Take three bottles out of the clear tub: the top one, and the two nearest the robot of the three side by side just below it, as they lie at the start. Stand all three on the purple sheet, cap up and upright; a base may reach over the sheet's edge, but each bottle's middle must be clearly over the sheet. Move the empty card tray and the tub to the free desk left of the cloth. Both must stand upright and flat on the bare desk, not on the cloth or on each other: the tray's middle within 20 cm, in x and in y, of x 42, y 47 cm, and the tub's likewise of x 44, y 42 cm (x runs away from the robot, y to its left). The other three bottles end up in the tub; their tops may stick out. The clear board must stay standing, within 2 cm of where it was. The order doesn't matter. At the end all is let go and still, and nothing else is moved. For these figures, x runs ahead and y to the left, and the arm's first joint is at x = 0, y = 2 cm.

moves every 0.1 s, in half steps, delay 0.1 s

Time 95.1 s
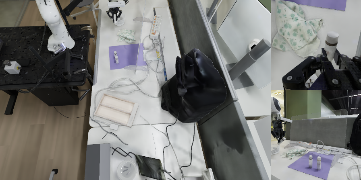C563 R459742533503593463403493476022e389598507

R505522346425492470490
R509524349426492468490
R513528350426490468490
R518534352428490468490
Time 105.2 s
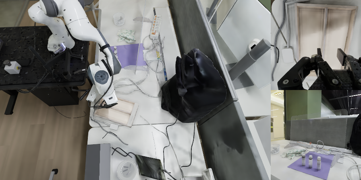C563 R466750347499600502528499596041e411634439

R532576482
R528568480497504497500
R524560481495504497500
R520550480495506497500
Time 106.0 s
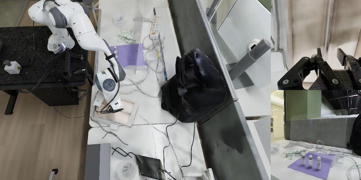C563 R470767346498600501526499597041e415646436

R509524488497506495500
R509524488497506495500
R509524490497506495500
R509518490497506495500
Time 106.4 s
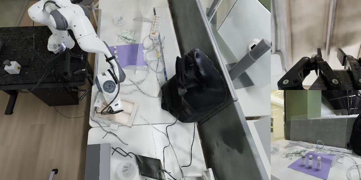C563 R470770346498600502526499596041e416648435

R509512490497506497500
R509506490497506497500
R509502490497506497500
R508502492497506497500
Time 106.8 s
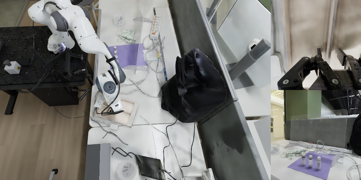C563 R470771346498600501526499596041e416649434

R506502491497506497500
R506504493497504497500
R502504494
R499502496
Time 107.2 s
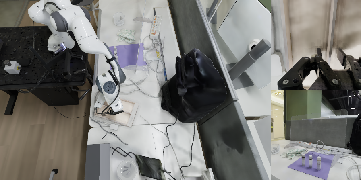C563 R471771345500600501529500596041e415650434

hold
hold
hold
hold
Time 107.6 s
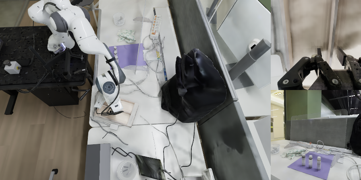C563 R471772345500600500529500596041e415650434

hold
hold
hold
R499498502500500500460
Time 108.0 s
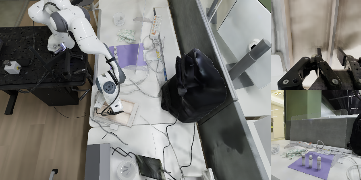C563 R471772345499600500529500596041e415650434

R499498502500500500460
R499498502500500500462
R499498502500500500472
R499498502500500500482
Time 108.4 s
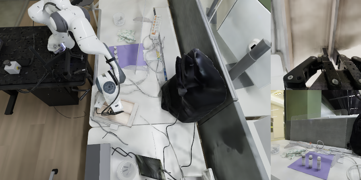C563 R471772345499600500529500596009e415650434

R499498502500500500491
R499498502500500500495
R499498502500500500495
R499498502500500500495
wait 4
R507498504
R517496505
R523470508
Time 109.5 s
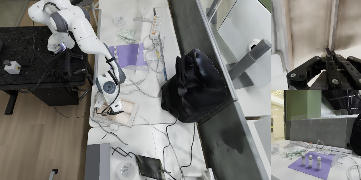C563 R471772345499600500529500596005e415649434

R525444509
R516410510
R503386513
R489374520
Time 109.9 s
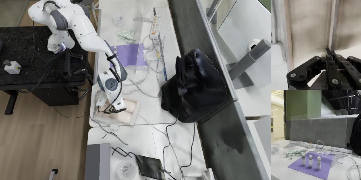C563 R476763345501600498528502596005e415645436

R479370525505502503495
R475408524505502503495
R475446524505502505495
R476482521505502505495
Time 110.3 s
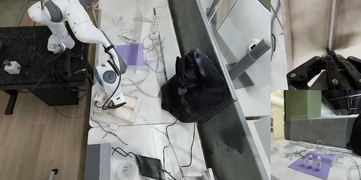C563 R476746346502600498529501596005e413637438

R479502517505500505495
R482506512503500505495
R485502509
R488498505
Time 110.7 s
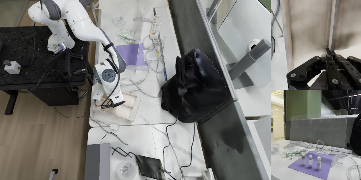C563 R474747347500600499529501596005e412635439

R493494504
R497494503
R499494502
hold
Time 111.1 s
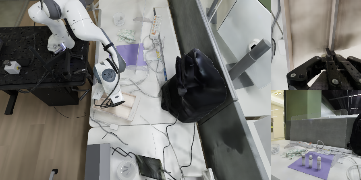C563 R473747348499600499529501596005e412634440

hold
hold
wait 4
R489494526
R476486552500496500495
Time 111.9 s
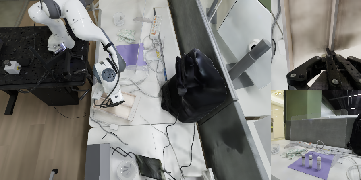C563 R473746348499600500529500596005e412632441

R458474588500492500495
R443460615499488498495
R428450648499486498495
R415444672497486497495
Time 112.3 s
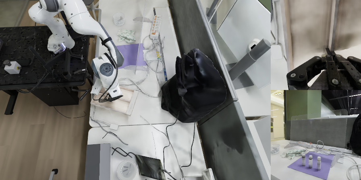C563 R468744361499600502525499597005e408622448

R415444689496486499495
R418448700497484497495
R432454703497486497495
R443460702495490497495
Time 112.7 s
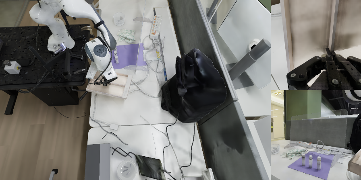C563 R458738389497600503517498599005e397605462

R458466698493492494495
R472470693493492494495
R485476690494494492495
R496478687494494492495
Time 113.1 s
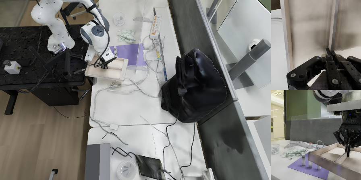C563 R452736421496600503511498599005e384595474

R503478685494494492495
R506480682494496492495
R508478680494496492495
R511480677494496490495
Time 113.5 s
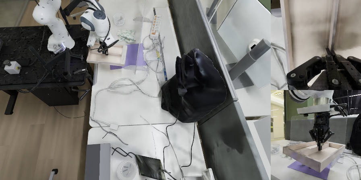C563 R450736452496600502506498600005e373592482

R515480678494496490495
R518480676494496490495
R519482679496496491495
R523482680496496491495
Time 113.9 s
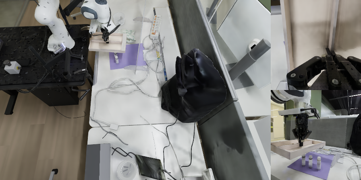C563 R449735481496600501500499600005e367590487

R524484682498498491495
R527486687500498492495
R530488692502500492495
R537490696502500492495
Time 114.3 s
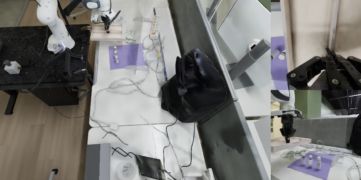C563 R448735508497600498495502600005e366590491

R544494702503502495495
R547500707505502497495
R548506711
R547512713504504499495
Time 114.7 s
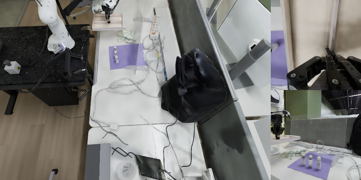C563 R448733536500600499493501600005e370591497

R547514715502502501495
R545514715
R544514716
R546514719501502502495
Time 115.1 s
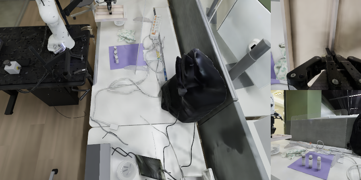C563 R449734566501600500491500600005e381595505

R546516719
R545518721499502502495
R545522721e606598600
R543526720499502502495e598610607
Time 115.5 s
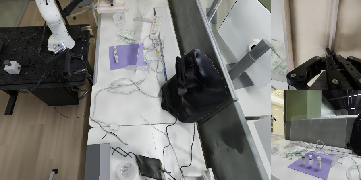C563 R451735595501600500488501599005e391603517

R545552706
R545576692
R542616646
R541644604499506502495
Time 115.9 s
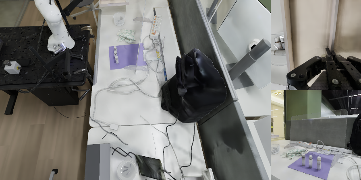C563 R451741621500600500487500599005e400616529

R542662561
R542666538501506498495
R542638530503506497495
R537608526503506497495
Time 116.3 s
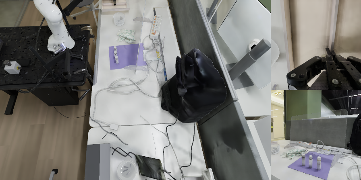C563 R452763625498600498486502599005e407631538

R534564528503506495495
R532532527503506495495
R531512525503508495495
R530506520503508495495
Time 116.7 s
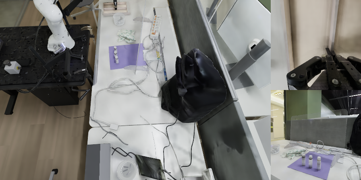C563 R453771626498600498486501599005e409637541

R526506517503508495495
R526510513502506494495
R522512512501504496495
R514512510
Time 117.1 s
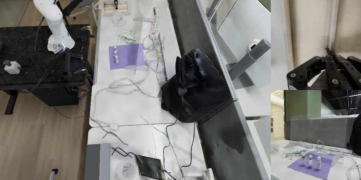C563 R455770628499600499488501599005e409638542

R508508508
R503504503
hold
hold
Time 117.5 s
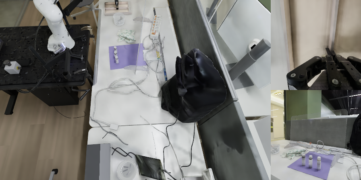C563 R456772629500600499489501599005e410640542

R499496498
R499496498
R499496498
R499496498
R499496498
R499496498
R499496498
R499496498
R499496498
R499496498
R497496497
R497498497
R497498497
R497500495
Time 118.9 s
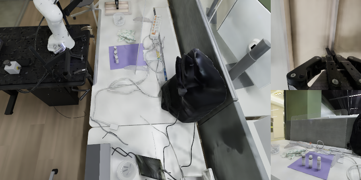C563 R457771629500600500489500599005e410640542

R497500495
R497500495500500500535
R497500495500500500535
R497500495500500500533
R499500498500500500524
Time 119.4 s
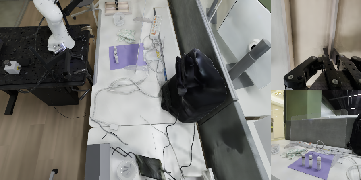C563 R456771629500600499489501599026e410640542

R499500498500500500514
R500502500500500500505
R500484500
R502468501
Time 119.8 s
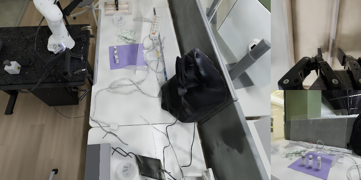C563 R456771628500600499489501599040e409639542

R502440501
R501418498
R495396495
R489382493
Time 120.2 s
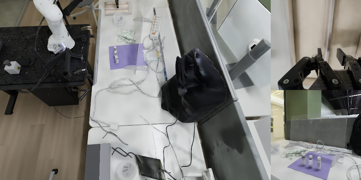C563 R458762629503600500488500599040e408634540

R486374492498502506500
R484372492500502508500
R481412493500502508500
R481450493500500508500
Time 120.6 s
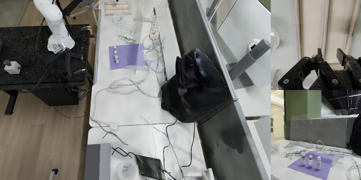C563 R459743629504600500489501599040e405626537

R481484495499500510500
R482504497501500511500
R484506500501500511500
R487504503501500511500
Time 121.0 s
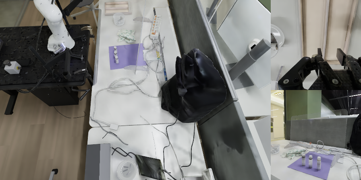C563 R457741628503600499490501599040e403623535

R490500506502498509500
R496500507
R500500508
R502500507
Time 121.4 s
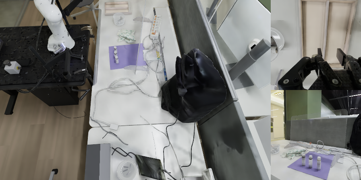C563 R456741628500600500489500599040e404623534

R504502507
R504502507
R504502507
R503504505
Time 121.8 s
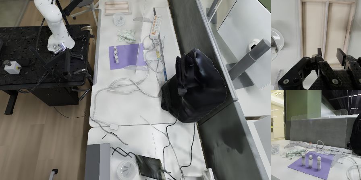C563 R456741628499600500489500599040e404623534

R503504503
R501502502
hold
hold
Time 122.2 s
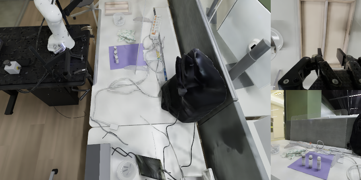C563 R456742629499600500489500599040e404624535

hold
hold
hold
hold
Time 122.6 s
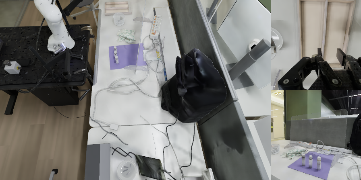C563 R456742629499600500489500599040e404624535

hold
hold
hold
hold
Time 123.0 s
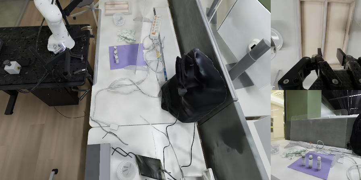C563 R456742629499600500489500599040e404624535

hold
hold
hold
hold
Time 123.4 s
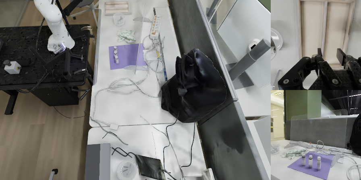C563 R456742629499600500489500599040e404624535

done
